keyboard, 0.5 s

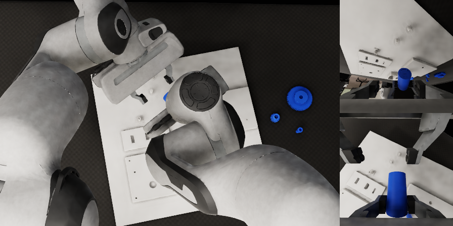R 25 1026 237, -9 99 13, 78 -1 63, 32. L -32 1006 278, 45 69 -56, 78 -1 62, 62. Camera 1121, 0 98 21, 100 0 0

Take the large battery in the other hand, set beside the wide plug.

R> a1 f1 x10 L> d1 f2 s1
